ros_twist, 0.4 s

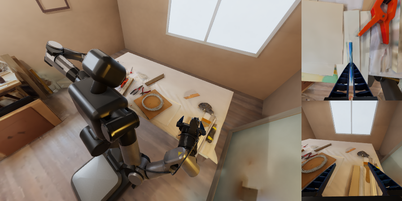R 344 -417 219, 90 36 -24, 37 -93 3, 101. L 222 487 70, 17 5 -98, 30 -96 0, 8. Camera -95 -485 825, 47 46 -76, 70 -71 0

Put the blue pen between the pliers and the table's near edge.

right_twist: {linear: {x: 0.000, y: 0.000, z: 0.000}, angular: {x: 0.00, y: 0.00, z: 0.00}}
right_gripper: {position: 0.101}
left_twist: {linear: {x: 0.015, y: -0.130, z: -0.003}, angular: {x: 0.02, y: 0.01, z: -0.75}}
left_gripper: {position: 0.000}
